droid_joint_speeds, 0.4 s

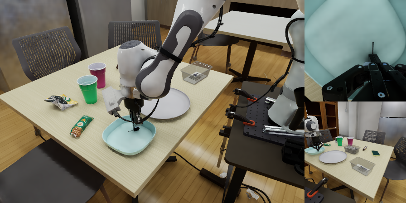R joints 39 40 -13 -114 16 152 147, 538 255 18, 0 0 -100, 71 -70 0, 3. Camera 215 790 583, 35 -74 -58, -91 -42 -1

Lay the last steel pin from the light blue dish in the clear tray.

[0.10, -0.16, -0.11, -0.06, 0.01, -0.12, -0.01, 1.00]
